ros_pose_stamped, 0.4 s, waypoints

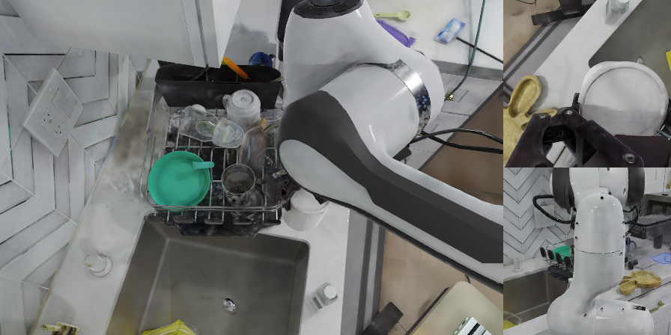R 512 39 243, -21 8 -98, 19 98 4, 82. Camera 400 266 814, 34 -30 -89, -65 -76 1
pose: {position: {x: 0.5119, y: 0.0395, z: 0.2431}, orientation: {x: -0.095, y: -0.989, z: -0.030, w: 0.107}}
gripper: {position: 0.0817}

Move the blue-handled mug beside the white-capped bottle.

pose: {position: {x: 0.4558, y: -0.0003, z: 0.1909}, orientation: {x: 0.267, y: -0.959, z: 0.025, w: 0.086}}
gripper: {position: 0.0412}
